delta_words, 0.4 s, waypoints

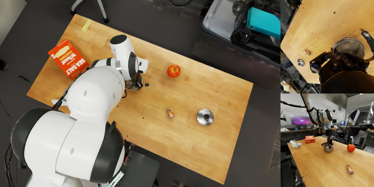R -10 925 256, 21 93 -32, -50 38 78, 7. Camera 990, 0 97 23, 100 0 0

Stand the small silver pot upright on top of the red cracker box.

R left 11 up 46 away 2 cw 1 close 7
